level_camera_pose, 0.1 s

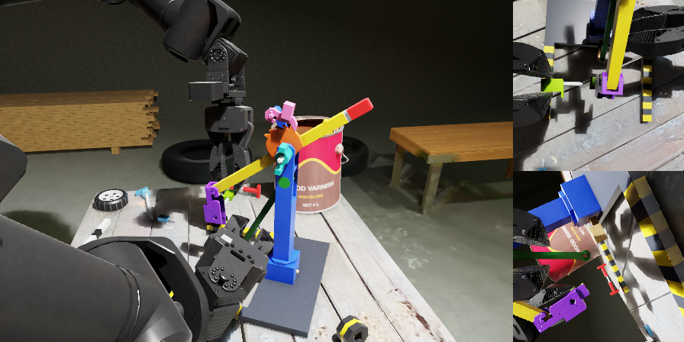R -4 353 543, 20 22 96, -84 -46 28, 23. L -50 344 670, 0 97 -24, -96 7 28, 17. Camera 467, 0 41 91, 100 0 0
R499588386520522596416454528023 L487586417500597476404507528017

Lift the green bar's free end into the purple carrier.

R499589386520522595416454528023 L487586417500597476404507528000
